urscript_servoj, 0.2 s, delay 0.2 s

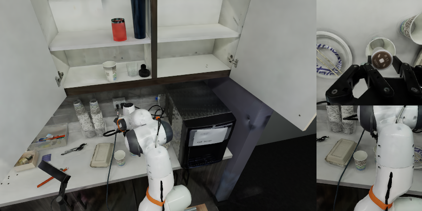R joints 12 20 -2 -111 0 132 7, 607 107 181, 0 -2 -100, -5 100 -2, 50. Camera -355 110 1235, 78 -16 -60, -21 -98 0
servoj([0.2087, 0.3575, -0.0326, -1.9421, -0.0036, 2.3005, 0.1208])
rq_move(111)

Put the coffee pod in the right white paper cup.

servoj([0.2118, 0.3601, -0.0307, -1.9380, 0.0162, 2.3063, 0.1141])
rq_move(227)
